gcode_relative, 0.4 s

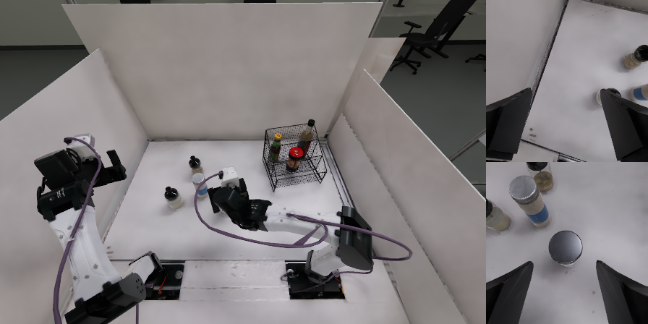R 244 31 196, 83 32 -46, 35 -94 -2, 83. L 258 426 338, 86 24 -46, 27 -96 0, 92. Camera -126 -36 850, 63 0 -77, -1 -100 -1

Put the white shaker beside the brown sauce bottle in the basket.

T1 G91 G1 X0.2 Y0.2 Z-1.4 A-0.3 B0.2 C-0.2 S84.9
